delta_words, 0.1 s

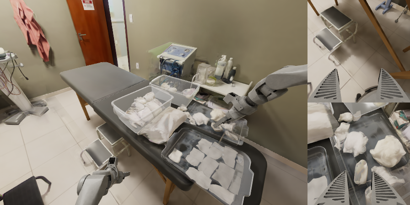R 418 555 541, -16 94 31, 89 1 45, 69. L -209 848 375, -1 88 48, 100 -1 3, 119. Base. Camera 648, 1 59 81, 100 -2 0

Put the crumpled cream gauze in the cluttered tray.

R right 2 up 11 near 2 tipaway 0 open 4 L right 0 B500500500
